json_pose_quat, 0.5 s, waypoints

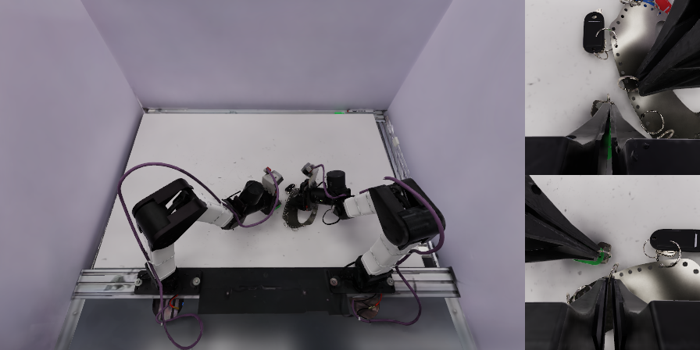R 273 -100 28, 33 84 -42, 70 -52 -49, 2. L 275 -51 26, 52 -71 -48, -69 -67 26, 3. Camera -110 11 854, 52 -1 -86, -1 -100 0
{"right": {"position": [0.273, -0.100, 0.028], "rotation": [0.417, -0.803, -0.259, -0.340], "gripper": 0.002}, "left": {"position": [0.275, -0.051, 0.026], "rotation": [0.297, 0.815, -0.273, 0.417], "gripper": 0.003}}

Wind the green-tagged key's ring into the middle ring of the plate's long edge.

{"right": {"position": [0.275, -0.100, 0.031], "rotation": [0.417, -0.799, -0.263, -0.343], "gripper": 0.000}, "left": {"position": [0.278, -0.058, 0.036], "rotation": [0.310, 0.804, -0.272, 0.428], "gripper": 0.000}}
